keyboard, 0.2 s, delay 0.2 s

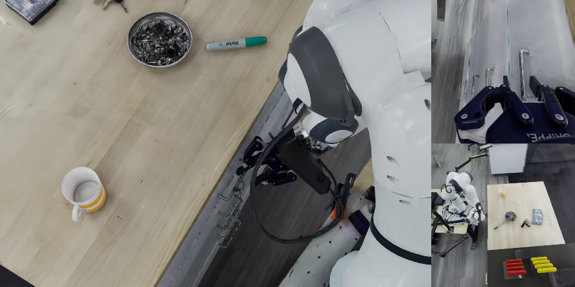R 74 1171 387, -70 66 -27, -71 -57 42, 44. Camera 1057, 0 93 37, 100 0 0

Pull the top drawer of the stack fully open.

> d2 f2 s1
